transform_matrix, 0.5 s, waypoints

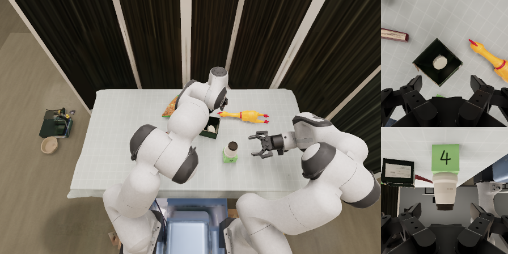R 412 -278 153, -11 94 -31, -99 -12 0, 85. L 577 -76 189, 0 -5 -100, 58 -81 4, 85. Camera -83 17 1209, 48 3 -88, 8 -100 1
right matrix: 0.038 -0.993 -0.113 0.412 -0.306 -0.119 0.945 -0.278 -0.951 -0.001 -0.308 0.153; gripper: 0.085
left matrix: 0.811 0.584 0.004 0.577 0.584 -0.810 -0.052 -0.076 -0.027 0.044 -0.999 0.189; gripper: 0.085

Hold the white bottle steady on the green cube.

right matrix: 0.034 -0.993 -0.111 0.412 -0.309 -0.116 0.944 -0.278 -0.950 0.002 -0.311 0.154
left matrix: 0.802 0.597 -0.002 0.569 0.597 -0.802 0.002 -0.065 0.000 -0.002 -1.000 0.192; gripper: 0.084
